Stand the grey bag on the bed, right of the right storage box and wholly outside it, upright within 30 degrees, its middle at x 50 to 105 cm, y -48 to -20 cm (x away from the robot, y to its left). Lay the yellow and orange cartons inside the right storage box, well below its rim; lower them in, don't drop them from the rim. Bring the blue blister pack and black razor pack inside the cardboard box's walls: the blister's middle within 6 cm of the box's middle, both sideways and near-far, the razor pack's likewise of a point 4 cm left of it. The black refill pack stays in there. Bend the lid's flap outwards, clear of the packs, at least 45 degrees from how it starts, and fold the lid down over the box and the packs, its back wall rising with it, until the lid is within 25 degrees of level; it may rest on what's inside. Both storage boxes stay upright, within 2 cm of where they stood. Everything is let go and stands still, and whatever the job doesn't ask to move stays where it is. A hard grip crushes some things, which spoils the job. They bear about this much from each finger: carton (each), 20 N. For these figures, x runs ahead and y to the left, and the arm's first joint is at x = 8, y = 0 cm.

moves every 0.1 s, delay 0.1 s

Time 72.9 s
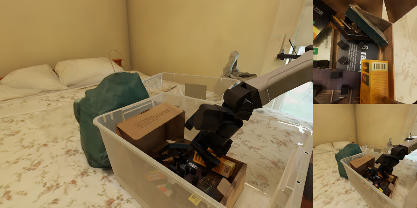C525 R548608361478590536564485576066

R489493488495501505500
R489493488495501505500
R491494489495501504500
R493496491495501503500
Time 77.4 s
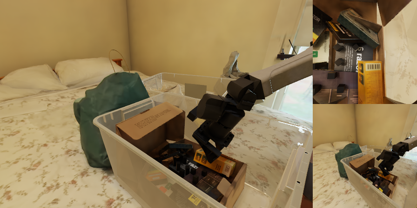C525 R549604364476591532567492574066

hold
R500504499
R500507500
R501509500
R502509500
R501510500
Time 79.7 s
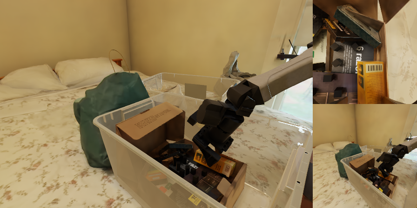C525 R549609365475591533567492574066

hold
R498500497
R495499494
R492498491
R490497490
R490496490
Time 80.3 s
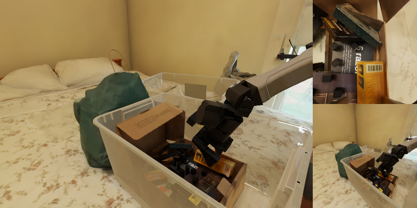C525 R549609365477592533567490574066

R488495488
R486494486499500503500
R486493485498500504500
R484492484498500504500
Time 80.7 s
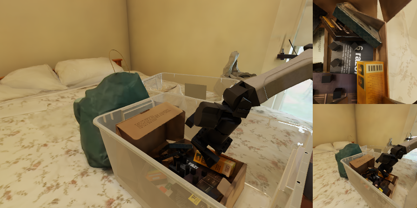C525 R549609365479592534566488574066

R483491482498501505500
R482491481498500505500
R484492482497500505500
R486493483496500505500
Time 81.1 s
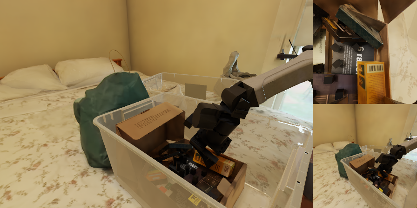C525 R548609364480591536567486573066

R487493484496500505500
R488493485496500505500
R488493485496500505500
R488493485496500505500
R490495486497500504500
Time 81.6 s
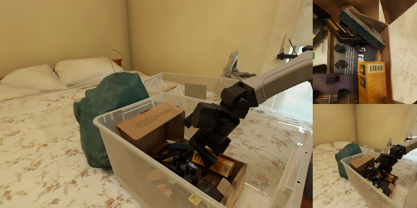C525 R547608363478591536567487573066

R493497490497500503500
R497500494
R500501498
hold
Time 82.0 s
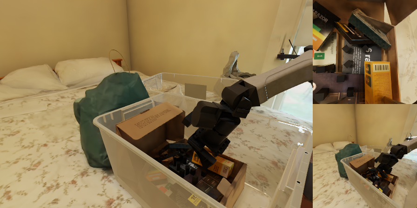C525 R544607360475591534567491573066

R501501499
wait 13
R500501498
R498500496
R496500494
R494499493
R493499492
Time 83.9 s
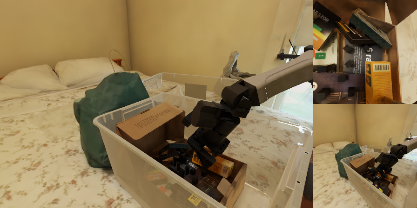C525 R544607360475591533568492573066

R493500491
R494500493
R496501495
R499502498
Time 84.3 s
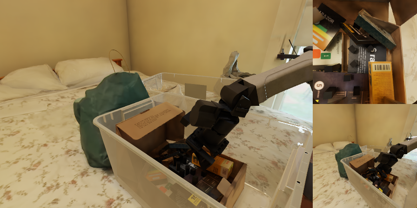C525 R542606358474591531568494573066

R500503500503500498500
R500503500503500498500
R500503500503500499500
R500502500
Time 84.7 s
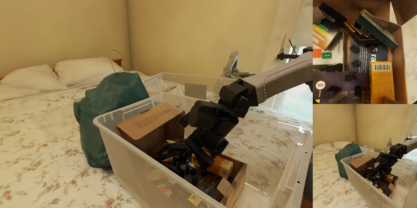C525 R542606357475592531567493574066

R501502501
R500502501
hold
hold
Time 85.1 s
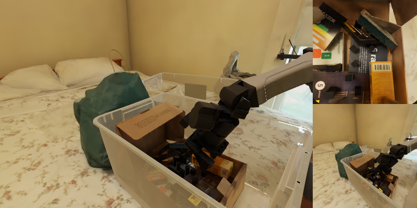C525 R542606357475591533567492574066

R498500497
R495499494
R492498492499500501500
R491497490
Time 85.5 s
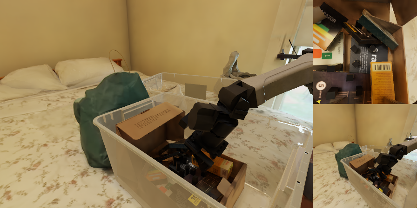C525 R541606356475591534567491573066

R493498492497500502495
R493497494496500503495
R493497495495500504493
R492496497496500505500
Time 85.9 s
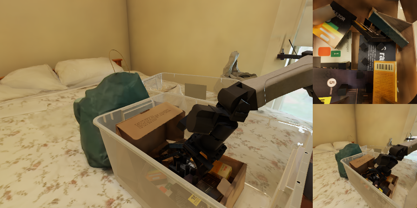C525 R539607352473592530567496574058

R494495501498500504500
R495494503499501504496
R496494504499501504494
R496494506500501504500
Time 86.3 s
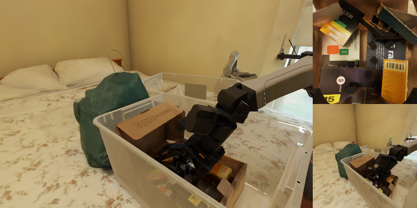C525 R536607348470592524567503574048

R497494506499500504496
R497492505499500505494
R498491506500500504500
R500489509501501503500
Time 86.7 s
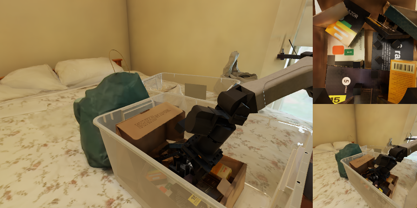C525 R534608346468592520567508574044

R499486510502501503500
R499486512503501503500
R499486512503501504500
R499486513504501504500
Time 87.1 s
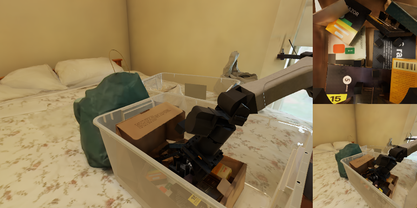C525 R534609345468593518567509573045

R499486512503500503500
R498484510503500503500
R497485508503500503500
R498489508502500503500
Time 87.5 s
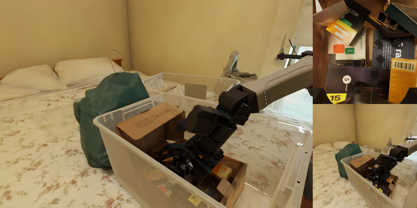C525 R535607346466592519567509574045

R499496506
R500501504
R501504502
R501504499
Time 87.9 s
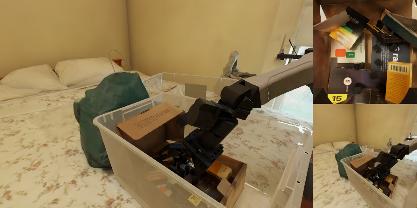C525 R534605348464591521567510574045

R501504499
R500503499
R501503499
R500502499
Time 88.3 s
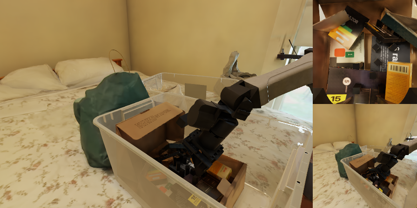C525 R534605348464591521567509574045

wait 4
R504489504505502495510
R509477508511504490510
R506477514514505492514
R500488516514505496508
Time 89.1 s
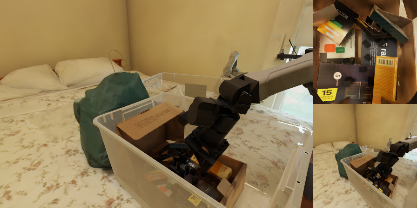C525 R539600351475593526568498573057

R505501515513505494505
R503507509510504495500
R500508506508503497500
R500507504507503498500
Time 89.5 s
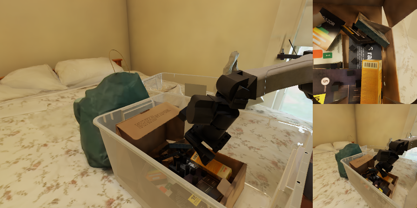C525 R542598356482591538570485569064

R501506503507502498500
R501507503506502498500
R501508502506502497500
R503509502506502496500
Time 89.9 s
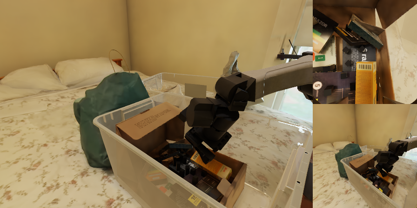C525 R543599358485589543571480567064

R502510502505502497500
R499507500504501499500
R498505498503501500500
R498505497
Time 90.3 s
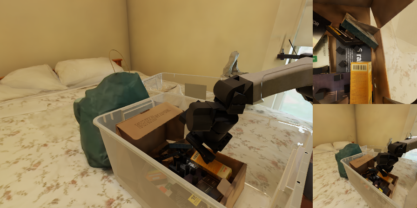C525 R545600360489588547571474565064

R498505496
R498505495
R498505495
R498505496
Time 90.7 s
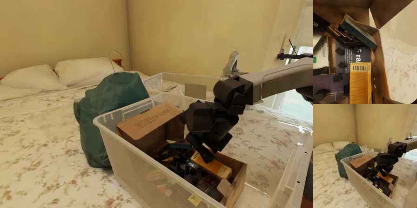C525 R545600360489587548572473565064

R497503497
R497499499
R498498500
hold
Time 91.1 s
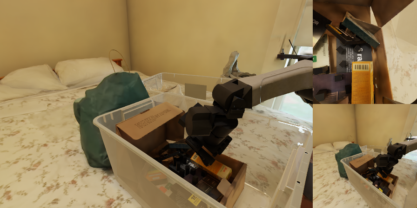C525 R545602359489587549572473564064

hold
hold
R501507500
R502514501
R505520502
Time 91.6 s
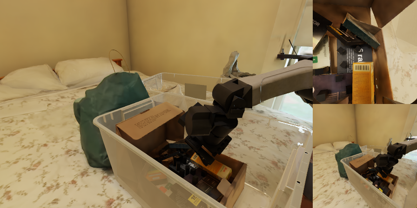C525 R544602359488586549572474564064

R512523504500500496500
R511518504500500497500
R509514504
R508510504500500498495
